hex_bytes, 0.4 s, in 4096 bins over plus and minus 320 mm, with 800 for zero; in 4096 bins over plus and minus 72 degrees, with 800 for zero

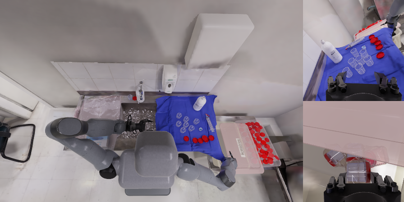R 790 1539 125, 18 94 28, 27 22 -94, 54. L 32 1009 311, 86 48 18, -7 46 -88, 68. Camera 1637, 2 88 47, 100 -2 0

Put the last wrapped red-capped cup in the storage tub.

7F880682D8008008006C68008008008008008003BD
